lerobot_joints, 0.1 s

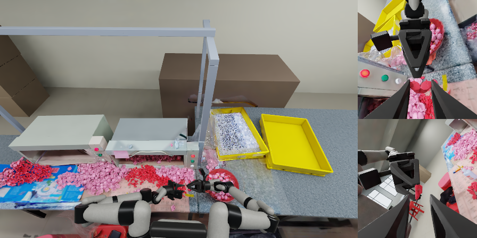R joints -25 65 -53 -108 77 19 -73, 307 -49 211, -17 97 17, 54 23 -81, 30. L joints -40 76 -79 -142 -6 2 -6, 291 -10 223, 33 -82 -47, -81 1 -58, 31. Camera -105 -12 1255, 69 4 -72, 4 -100 -1
{"right_j1.pos": -24.6, "right_j2.pos": 65.2, "right_j3.pos": -53.3, "right_j4.pos": -108.5, "right_j5.pos": 77.5, "right_j6.pos": 19.1, "right_j7.pos": -72.7, "right_grip.pos": 34, "left_j1.pos": -40.1, "left_j2.pos": 75.9, "left_j3.pos": -79.3, "left_j4.pos": -141.8, "left_j5.pos": -5.9, "left_j6.pos": 2.4, "left_j7.pos": -5.5, "left_grip.pos": 34}

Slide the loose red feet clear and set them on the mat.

{"right_j1.pos": -24.6, "right_j2.pos": 65.2, "right_j3.pos": -53.3, "right_j4.pos": -108.5, "right_j5.pos": 77.5, "right_j6.pos": 19.1, "right_j7.pos": -72.7, "right_grip.pos": 34, "left_j1.pos": -40.1, "left_j2.pos": 75.7, "left_j3.pos": -79.2, "left_j4.pos": -142.0, "left_j5.pos": -5.8, "left_j6.pos": 3.1, "left_j7.pos": -4.9, "left_grip.pos": 29}
